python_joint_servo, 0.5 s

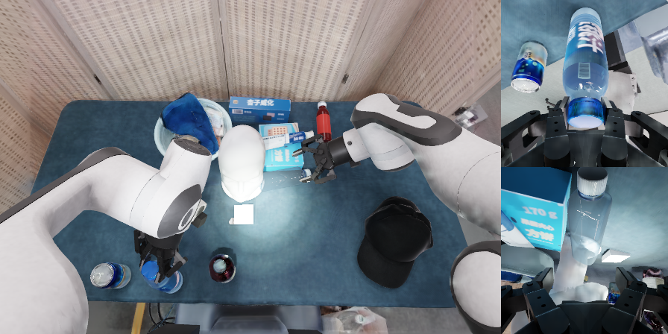R joints -30 35 24 -109 40 115 -9, 572 -161 119, -14 78 -61, -95 -28 -14, 73. L joints 10 -8 -28 -143 6 93 -31, 260 202 209, -60 34 -72, -52 -85 4, 37. Camera 237 -16 865, 40 1 -92, 4 -100 1
right.servo_j([-0.517, 0.614, 0.422, -1.895, 0.698, 2.016, -0.158])
right.gripper.move(0.073)
left.servo_j([0.175, -0.134, -0.486, -2.494, 0.098, 1.624, -0.547])
left.gripper.move(0.037)

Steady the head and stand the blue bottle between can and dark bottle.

left.servo_j([0.174, -0.137, -0.487, -2.494, 0.097, 1.620, -0.549])
left.gripper.move(0.075)
